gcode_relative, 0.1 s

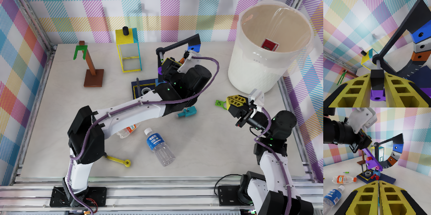R 268 -232 244, 69 72 3, 73 -69 -1, 0. L 395 -37 292, 95 23 -20, 6 -78 -62, 18. Camera -166 -6 948, 50 1 -87, -1 -100 -1

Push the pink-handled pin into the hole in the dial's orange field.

T2 G91 G1 X0.1 Y-0.6 Z-0.4 A0.0 B0.0 C0.0 S0.0
